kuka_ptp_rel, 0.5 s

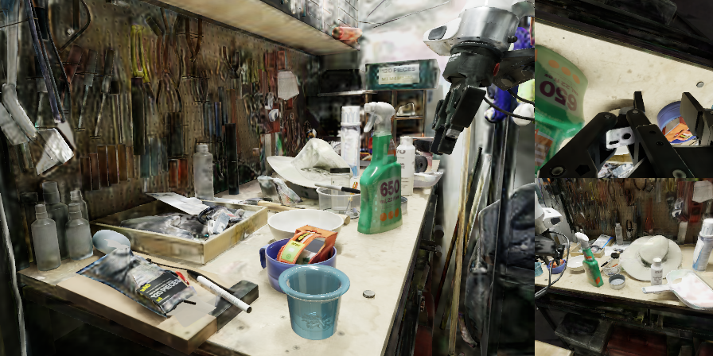R joints -3 -40 -36 -154 -3 127 -50, 332 -182 187, 25 24 -94, -33 93 15, 40. Camera 311 474 257, 47 -86 -19, -88 -47 -3

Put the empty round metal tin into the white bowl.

PTP_REL {A1 13.68, A2 18.43, A3 -21.66, A4 17.28, A5 11.05, A6 1.52, A7 -19.38}
GRIP(39.9)
